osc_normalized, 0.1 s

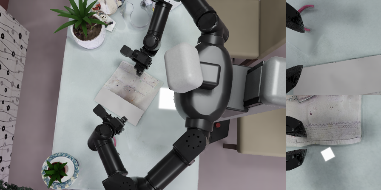R 272 -135 17, 0 1 -100, -39 -92 -1, 27. L 343 215 76, 0 -1 -100, -57 -82 0, 76. Camera 201 245 1535, 3 -16 -99, -98 -17 0

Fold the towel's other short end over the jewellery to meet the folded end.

[-0.001, 0.002, -0.003, 0.004, -0.007, 0.006, 1.00, -0.004, 0.164, -0.013, -0.002, -0.002, -0.054, -0.65]
